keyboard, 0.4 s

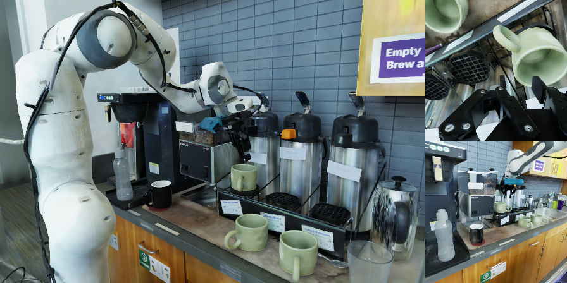R 111 245 979, 34 94 10, -31 1 95, 41. Camera 498, 0 19 98, 100 2 0

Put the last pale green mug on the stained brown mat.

> d7 f32 w4
